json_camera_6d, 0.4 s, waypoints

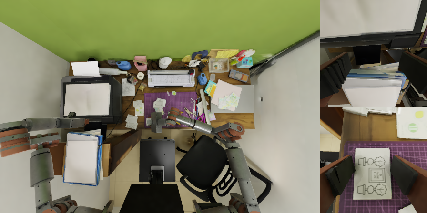R -80 125 863, -51 10 86, -2 -99 11, 56. L -468 88 619, 1 9 100, 100 3 -1, 72. Camera 897, 0 -9 -100
{"right": {"position": [-0.080, 0.125, 0.863], "rotation": [-0.861, -0.037, -0.507, -0.019, -0.994, 0.106], "gripper": 0.056}, "left": {"position": [-0.468, 0.088, 0.619], "rotation": [0.028, -0.995, 0.091, 1.000, 0.027, -0.015], "gripper": 0.072}}

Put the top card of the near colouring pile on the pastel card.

{"right": {"position": [-0.080, 0.125, 0.862], "rotation": [-0.860, -0.045, -0.508, -0.010, -0.994, 0.105], "gripper": 0.072}, "left": {"position": [-0.468, 0.088, 0.619], "rotation": [0.026, -0.996, 0.091, 1.000, 0.025, -0.015], "gripper": 0.072}}
